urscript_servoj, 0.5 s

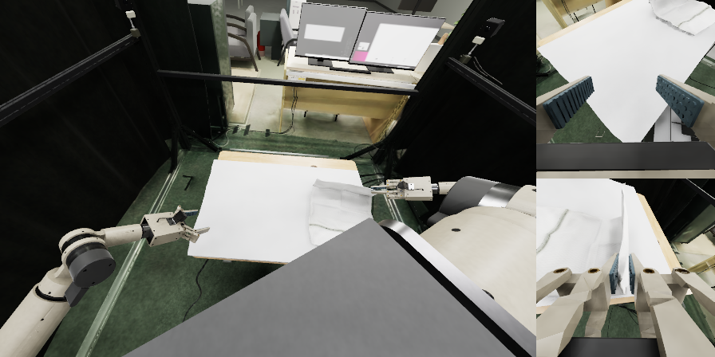R joints 65 -26 74 54 -8 60 -155, 292 -671 116, 64 52 -57, 74 -61 29, 12. L joints -114 -95 143 -98 -28 66 19, 464 27 132, 18 -72 -67, -97 -24 0, 75. Base. Head -27 52. Camera 117 -23 743, 53 -32 -78, -46 -89 5
servoj([1.1376, -0.4495, 1.2873, 0.9440, -0.1421, 1.0424, -2.7127]) # right
rq_move(216) # right
servoj([-1.9923, -1.6562, 2.5027, -1.7021, -0.4808, 1.1585, 0.3283]) # left
rq_move(0) # left
set_base([0.000, 0.000, 0.0000])
set_head([-0.4704, 0.9084])

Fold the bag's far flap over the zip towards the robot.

servoj([0.7705, -0.8556, 1.8636, 1.3292, -0.5636, 0.9146, -2.8900]) # right
rq_move(255) # right
set_base([0.000, 0.000, 0.0001])
